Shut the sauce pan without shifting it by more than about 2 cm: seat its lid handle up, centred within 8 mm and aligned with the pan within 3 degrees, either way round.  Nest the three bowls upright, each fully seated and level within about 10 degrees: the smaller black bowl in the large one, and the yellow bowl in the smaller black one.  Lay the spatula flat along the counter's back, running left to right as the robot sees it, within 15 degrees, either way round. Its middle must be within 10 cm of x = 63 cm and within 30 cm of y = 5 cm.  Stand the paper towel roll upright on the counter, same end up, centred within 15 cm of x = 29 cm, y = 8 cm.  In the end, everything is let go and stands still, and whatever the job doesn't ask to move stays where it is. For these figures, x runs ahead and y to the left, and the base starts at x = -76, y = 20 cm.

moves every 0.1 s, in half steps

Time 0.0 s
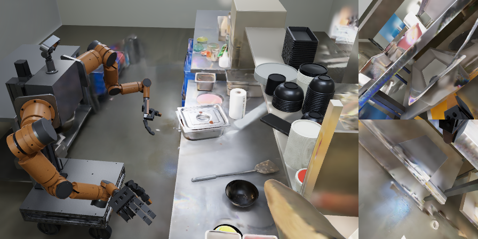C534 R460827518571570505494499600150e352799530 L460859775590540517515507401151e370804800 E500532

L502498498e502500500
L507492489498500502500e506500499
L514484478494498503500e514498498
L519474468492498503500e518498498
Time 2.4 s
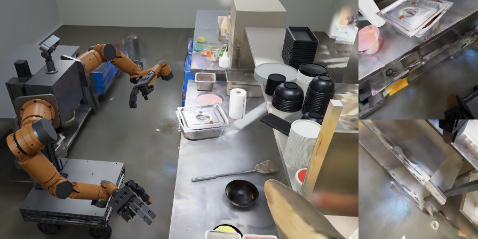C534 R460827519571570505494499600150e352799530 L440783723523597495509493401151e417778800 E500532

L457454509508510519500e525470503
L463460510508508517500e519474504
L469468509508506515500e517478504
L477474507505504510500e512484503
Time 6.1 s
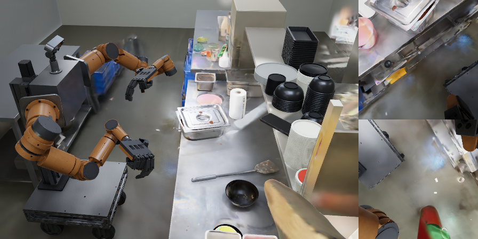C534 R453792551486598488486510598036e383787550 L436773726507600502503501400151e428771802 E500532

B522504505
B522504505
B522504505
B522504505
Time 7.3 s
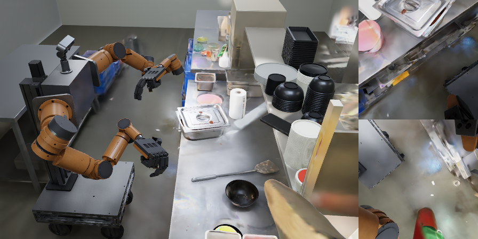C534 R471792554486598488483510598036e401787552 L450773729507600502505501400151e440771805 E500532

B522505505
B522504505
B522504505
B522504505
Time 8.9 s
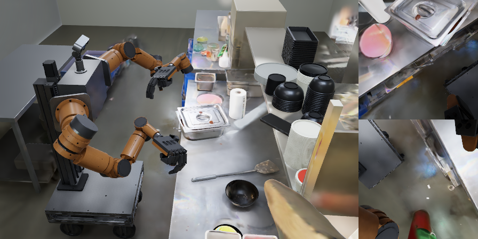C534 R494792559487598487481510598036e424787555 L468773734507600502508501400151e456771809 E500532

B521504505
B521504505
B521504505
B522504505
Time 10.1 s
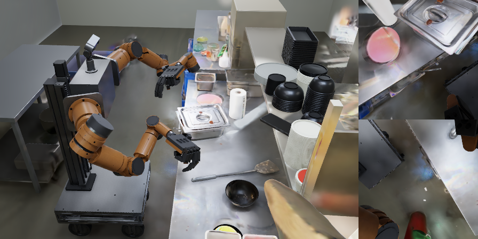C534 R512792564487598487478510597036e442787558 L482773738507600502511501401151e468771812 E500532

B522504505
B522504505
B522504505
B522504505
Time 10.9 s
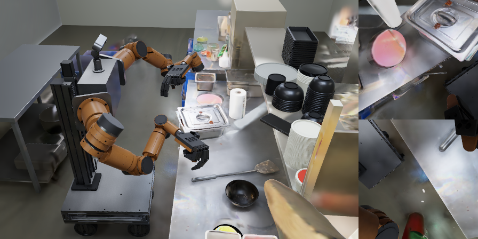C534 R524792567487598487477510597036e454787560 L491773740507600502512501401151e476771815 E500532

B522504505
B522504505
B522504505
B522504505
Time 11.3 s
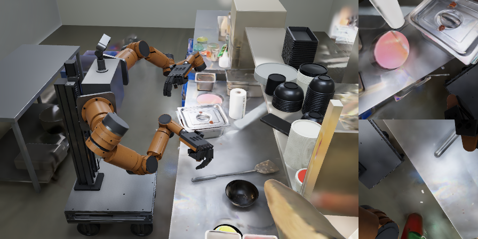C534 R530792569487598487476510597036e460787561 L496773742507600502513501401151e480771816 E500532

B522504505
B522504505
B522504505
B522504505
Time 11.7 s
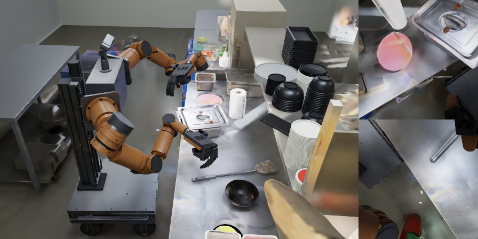C534 R536792570487598486475510596036e466787562 L500773743507600502514501401151e484771818 E500532

B522504504
B522504504
B522504505
B522504505
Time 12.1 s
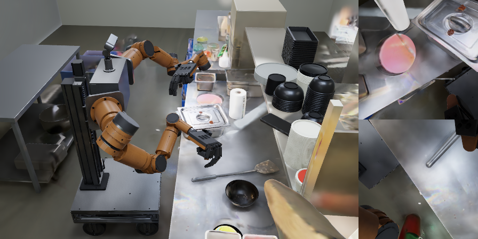C534 R541792572488598486475510596036e472787564 L505773745507600502514501401151e488771819 E500532

B522504505
B522504505
B522504505
B522504505
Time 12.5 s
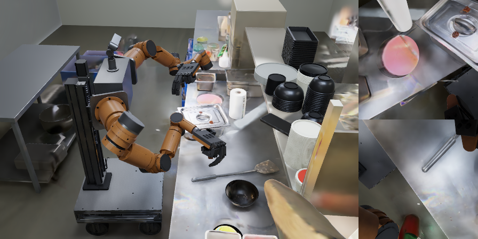C534 R546792574488598486474510596036e477787565 L509773746507600502515501401151e492771820 E500532

B522504505
B522504505
B522504505
B522504505
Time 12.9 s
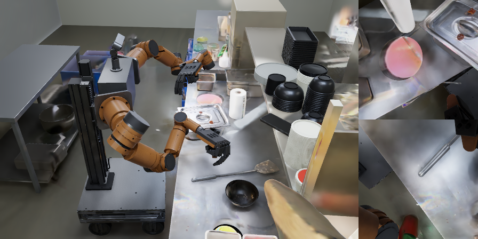C534 R553792576488598486473510596036e483787566 L514773748507600502516501401151e496771822 E500532

B522504505
B522503504
B522503504
B522503505
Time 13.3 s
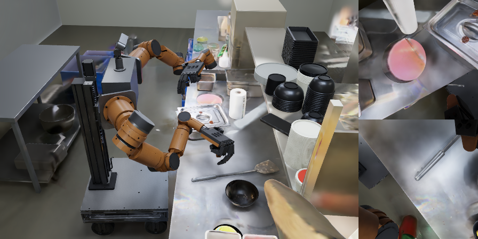C534 R559792578488598486473510596036e489787568 L519773749507600503516501401151e500771823 E500532

B522504505
B522504505
B522504505
B522504505
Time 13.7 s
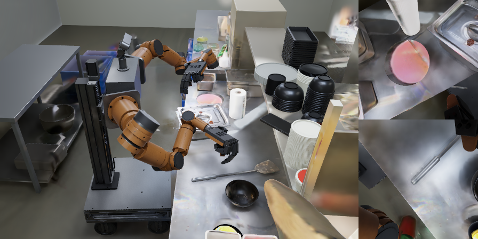C534 R564792579488598486472510595036e494787569 L522773751507600503517501401151e504771825 E500532

B522504505
B522504505
B517503504
B512503502
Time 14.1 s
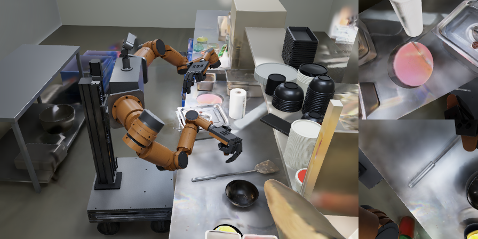C534 R570792581488598486471510595036e500787570 L527773753507600503518501402151e507771826 E500532

B507502501
hold
hold
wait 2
R500514502
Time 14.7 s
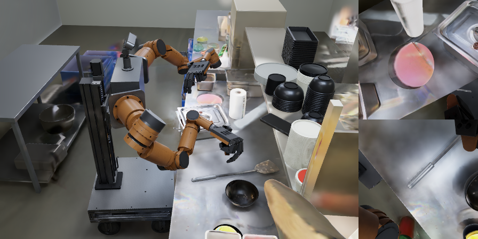C534 R571792582488598486471510595036e501788570 L528773753507600503518501402151e508771826 E500532

R498526506
R496554510498496500500
R495578516498494500500
R491582512498494502500e479516477
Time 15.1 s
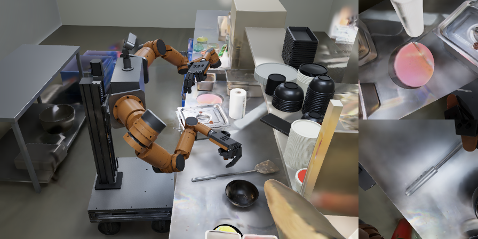C534 R570805585489598486468510594036e496791568 L528773753507600503518501402151e508771827 E500532

R494578510500494502500e485512475
R498564504
R496554500
R498538500
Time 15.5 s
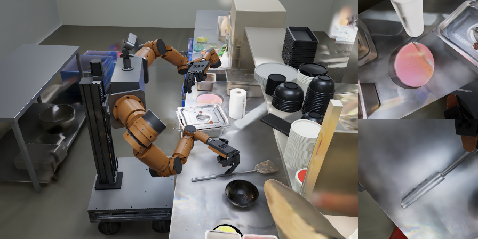C534 R570817586489598486467510594036e493793565 L528773753507600503518501402151e508771827 E500532

R498524500e508496492
R500510500e512496493
hold
hold
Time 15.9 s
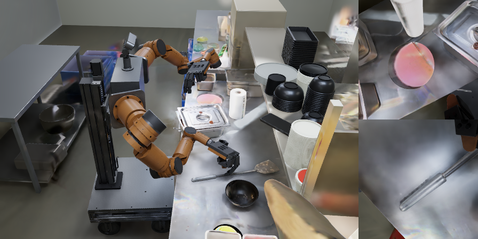C534 R570820586489598485466510594036e493793564 L528773753507600503518501402151e508771827 E500532

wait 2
R500502500
R500504500
R500506500
R500506500
R498506498e512494493
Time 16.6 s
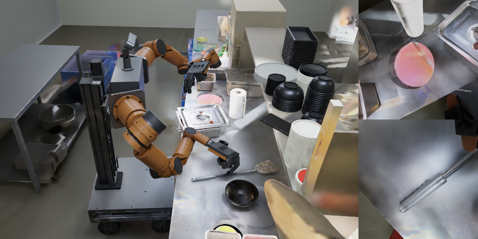C534 R570821586489598485467510594036e493793564 L528773753507600503518501402151e508771827 E500532

R498506498e514494493
R502502500
R502504500
R500504500
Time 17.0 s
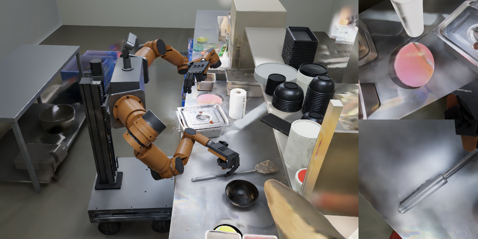C534 R570822586489598485466510594036e495792563 L528773753507600503518501402151e508771827 E500532

R500504500
R500506500
R500506500
R500504500e510494494
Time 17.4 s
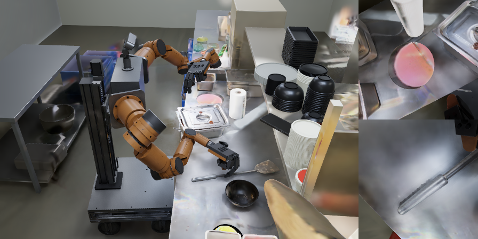C534 R570823586489598485467510594036e495792563 L528773753507600503518501402151e508771827 E500532

R500504500e512494495
R500504498
R500504498
R500504500
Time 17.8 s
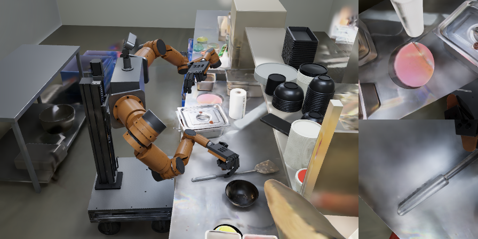C534 R570824586489598485466510594036e496792562 L528773753507600503518501402151e508771827 E500532

R500506500
R500506500
R500504500
R500504500
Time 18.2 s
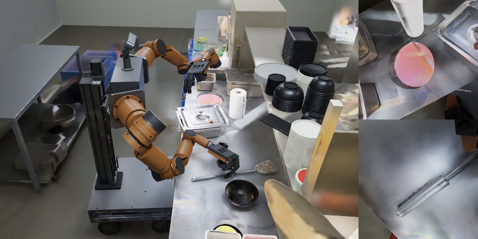C534 R570825586489598485466510594036e496792562 L528773753507600503518501402151e508771827 E500532

R500506500
R500506500
R500504500e510494496
R500504500e510494496
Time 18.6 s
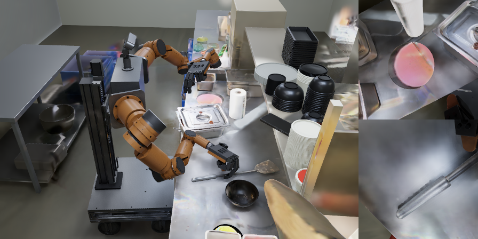C534 R570826586489598486467510594036e496792562 L528773753507600503518501402151e508771827 E500532

R500504498
R500506498
R500504500
R500504500
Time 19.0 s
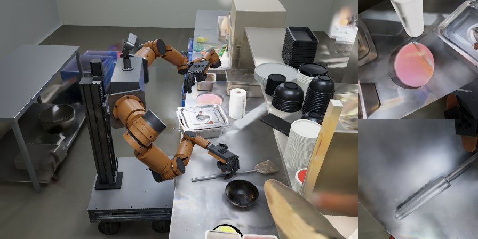C534 R570827586489598485466510594036e497792562 L528773753507600503518501402151e508771827 E500532

R500506500
R500506500
R500504500
R500504500
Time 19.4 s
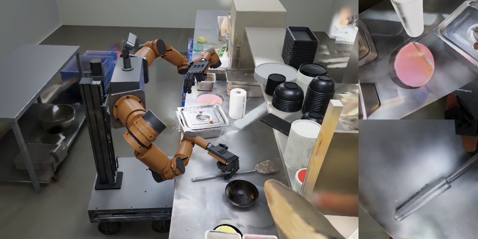C534 R570828585489598485466510594036e496792562 L528773753507600503518501402151e508771827 E500532

R500506500
R498506500
R498504500
R500504500e508496498
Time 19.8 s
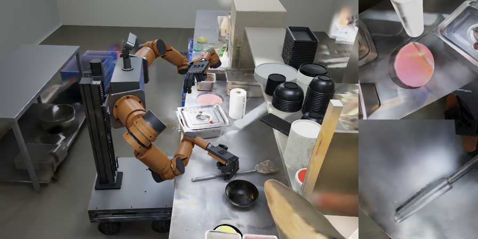C534 R570829586489598485467510594036e496792562 L528773753507600503518501402151e508771827 E500532

R500506500e510496498
R500500500
R500500500
hold
hold
hold
R500502500
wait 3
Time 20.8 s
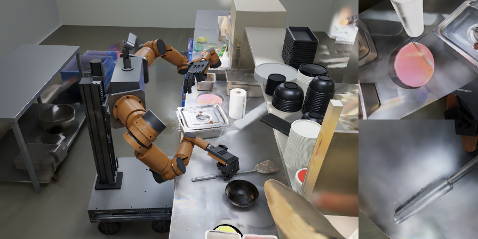C534 R570829585489598485466510594036e497791561 L528773753507600503518501402151e508771827 E500532

R500506500500500500491
R500508500500500500491
R498504500
hold
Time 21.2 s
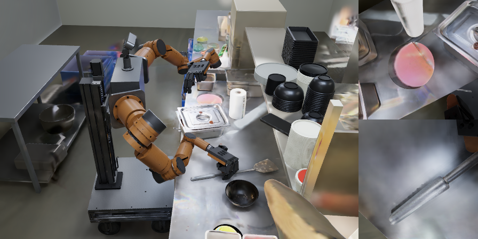C534 R570830586489598485466510594027e497791561 L528773753507600503518501402151e508771827 E500532

R500504500500500500488
R500506500500500500488
R500502500
hold
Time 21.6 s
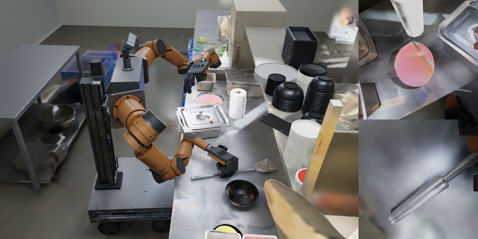C534 R569830586489598485466510594016e497791561 L528773753507600503518501402151e508771827 E500532

R500504498500500500485
R500506498500500500485
R500504500
hold
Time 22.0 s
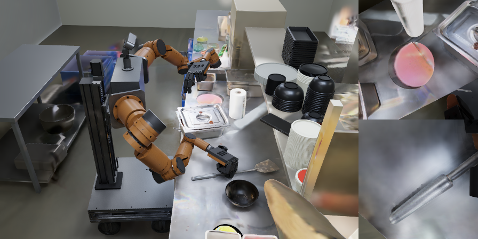C534 R570830585489598485467510594000e497792561 L528773753507600503518501402151e508771827 E500532

R500492500
R500482500
R500454500
R500430500
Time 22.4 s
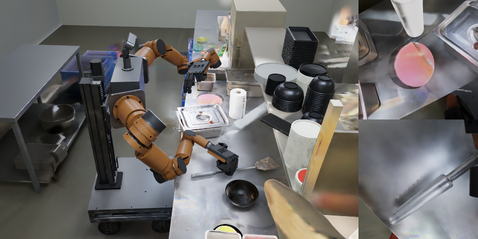C534 R569825585489598485466511594000e498791561 L528773753507600503518501402151e508771827 E500532

R502458502
R502494502
hold
R500504500
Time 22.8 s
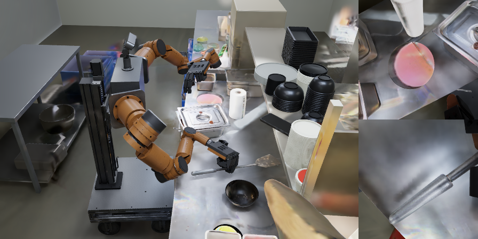C534 R569820585489598485467510594000e500790561 L528773753507600503518501402151e508771827 E500532

R500500500
R500500500
hold
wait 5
R506486502500496500500
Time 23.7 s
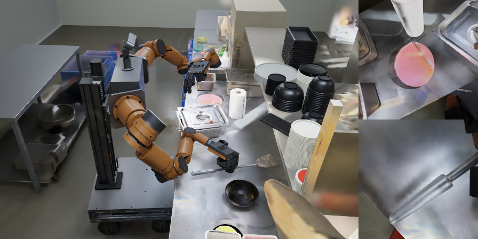C534 R569820585489598485467510594000e500790561 L528773753507600503518501402151e508771827 E500532

R510472502500492500500
R524446505500482500500
R534424510500474500500
R559432515502466498500
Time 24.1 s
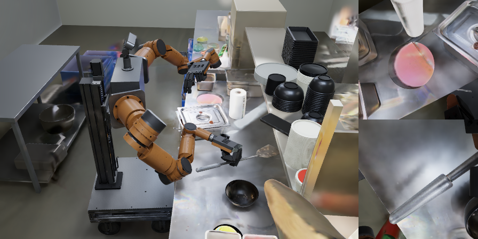C534 R576807588491598483450510586000e505786554 L528773753507600503518501402151e508771827 E500532

R581446520502458498500
R593472521500456498500
R601496521500458498500
R601502517498460500500e519474441
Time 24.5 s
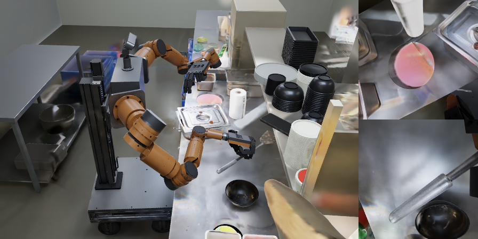C534 R597803594498598482424510564000e512780540 L528773753507600503518501402151e508771827 E500532

R603502519498458500500
R603502519500460500500
R603500517498460500500
R603502519498458498500
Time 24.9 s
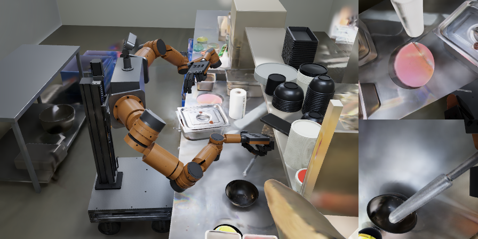C534 R617804600503598482408510539000e516773531 L528773753507600503518501402151e509771827 E500532

R603504519500456498500
R591520514498462500500
R582534510498466500500
R550570508500482502500
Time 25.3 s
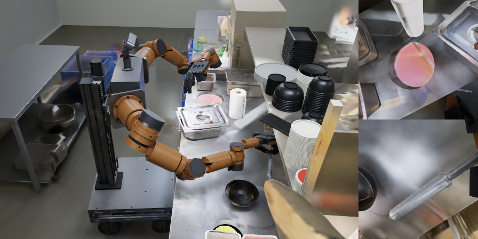C534 R638804602512598481402514511000e520773539 L528773753507600503518501402151e509771827 E500532

R521626521504490506500e477560649
R496632536508494508500e478540617
R484614541508494508500e484522579
R489560523508498504500
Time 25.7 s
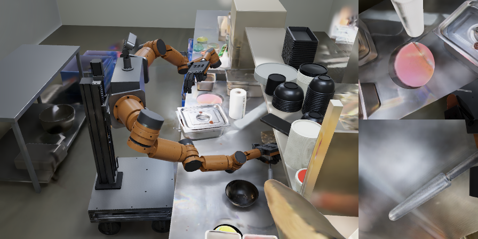C534 R641826605510598483401511506000e517781561 L528773753507600503518501402151e508771827 E500532

R498528506
R498522504
R500518502
R500510500
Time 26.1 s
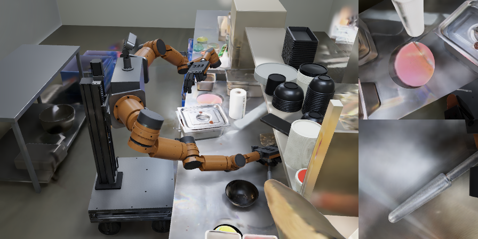C534 R641830606510598483401511506000e517781564 L528773753507600503518501402151e508771827 E500532

hold
hold
hold
R500494500500500500523
R500488500500500500523
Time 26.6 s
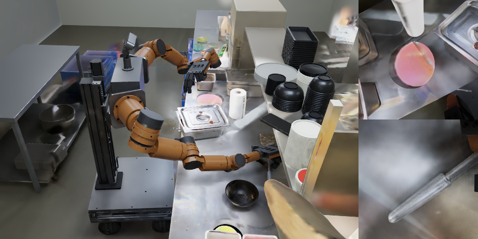C534 R640829606510598484401511506018e517781563 L528773753507600503518501402151e508771827 E500532

R500482498498500500524
R498476498498500500512
R494456494
R493438490
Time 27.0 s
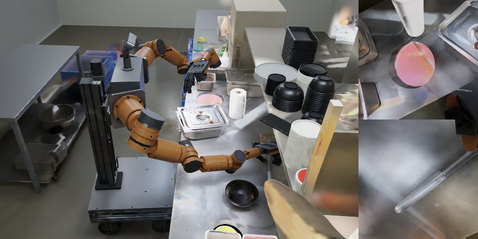C534 R639821606509599485401510507037e517780557 L528773753507600503518501402151e508771827 E500532

R489422481
R483410473
R473426449490502503500
R464444426487506509500
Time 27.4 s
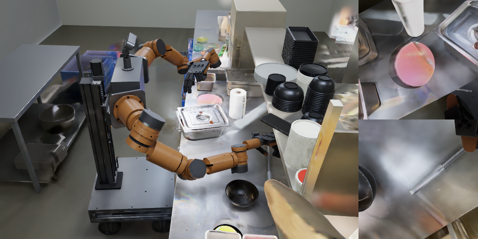C534 R636801602509599486401510507037e522768534 L528773753507600503518501402151e508771827 E500532

R449474399483510517500e538286340
R429516364481516529500e513298360
R419554324480524539500e484344377
R420562308482528539500e461402394
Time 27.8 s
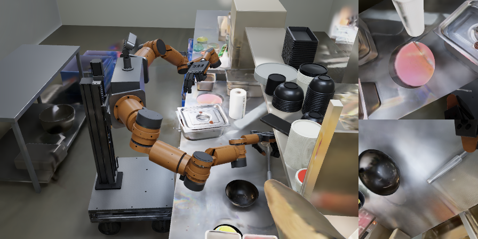C534 R629794591502597478400504509037e526742516 L528773754507600503518501402151e508771827 E500532

R423542332486524535500e454446415
R437512376489518525500e459470440
R449498405493514520500
R452496414493512518500
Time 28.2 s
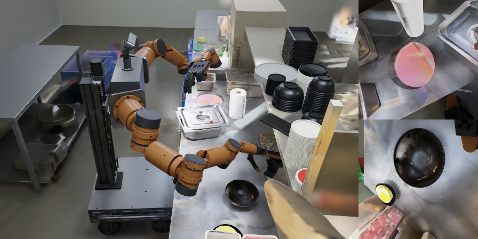C534 R613799557476592468405484525037e516732500 L528773753507600503518501402151e509771827 E500532

R454494412491512516500
R452496414493510518500
R456496420493510516500
R462494424493510514500
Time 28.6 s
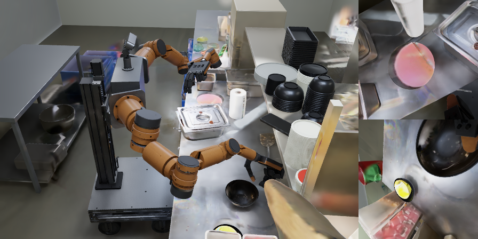C534 R604799541463586465409475533037e510729494 L528773753507600503518501402151e509771827 E500532

R473496447496508510500
R484498467498506506500
R491500484
Re498510500
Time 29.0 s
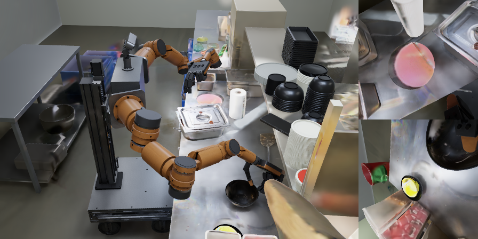C534 R600798532457583465412471538037e507728491 L528773753507600503518501402151e509771827 E500532

Re500512500
hold
hold
B500496497
